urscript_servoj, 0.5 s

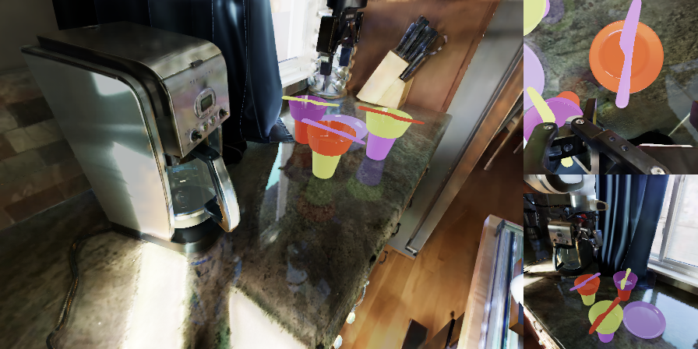R joints -10 -6 10 -116 1 110 -5, 528 -1 273, -1 0 -100, -6 100 0, 88. Camera 270 537 428, 52 -60 -61, -75 -66 1
servoj([-0.1818, -0.1098, 0.1713, -2.0253, 0.0196, 1.9275, -0.0810])
rq_move(0)

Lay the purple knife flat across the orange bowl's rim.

halt
